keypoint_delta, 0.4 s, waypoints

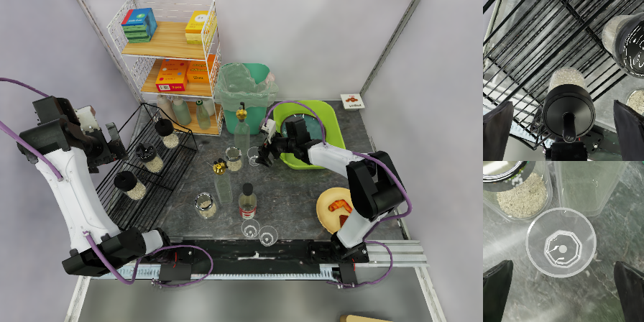R 65 762 486, -78 52 35, 42 1 91, 84. L -395 554 324, -21 86 46, 90 -1 43, 82. Camera 859, -2 86 50, 100 2 0

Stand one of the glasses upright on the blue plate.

L498489495496495511489493505
